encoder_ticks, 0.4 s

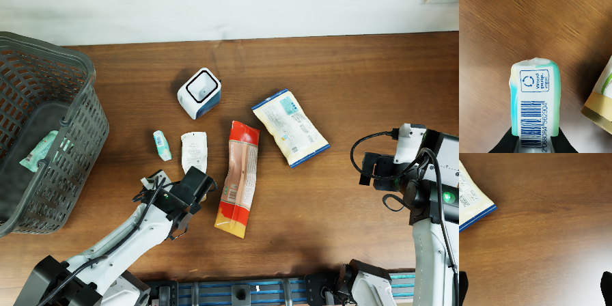R joints -20 56 54 -54 -3 -9, 245 -325 214, 54 -13 -83, -16 -99 4, 97. L joints -37 77 37 -41 -16 -71, 205 158 58, 27 15 -95, 59 -81 4, 17. Camera 15 30 919, 36 -2 -93, -5 -100 0
1821,2690,2659,1429,2011,1941,97,1632,2924,2471,1576,1860,1238,17

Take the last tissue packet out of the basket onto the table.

1821,2690,2659,1429,2011,1941,97,1632,2948,2425,1616,1845,1234,0
